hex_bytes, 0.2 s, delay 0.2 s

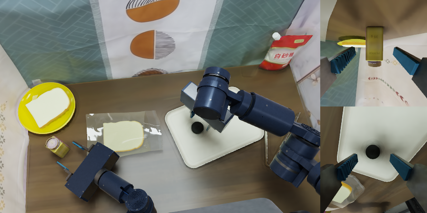R 136 896 320, 1 100 -1, 74 -1 -67, 64. L -297 908 211, -78 37 50, -54 0 -84, 74. Camera 971, 0 92 39, 100 0 0

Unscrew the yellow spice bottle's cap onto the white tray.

7FB8068098008008004FE8037FD7FE8098097F832E
